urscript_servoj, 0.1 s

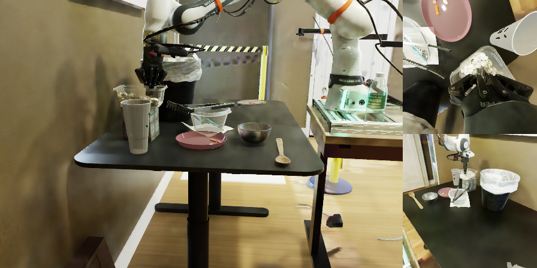R joints 11 51 13 -72 -12 129 62, 739 271 180, 12 5 -99, 59 80 12, 10. Camera 328 1552 388, 16 -95 -27, -99 -17 0
servoj([0.1925, 0.8835, 0.2242, -1.2564, -0.2106, 2.2434, 1.0776])
rq_move(226)

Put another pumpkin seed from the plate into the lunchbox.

servoj([0.1841, 0.8638, 0.2294, -1.2768, -0.2268, 2.2581, 1.0300])
rq_move(192)
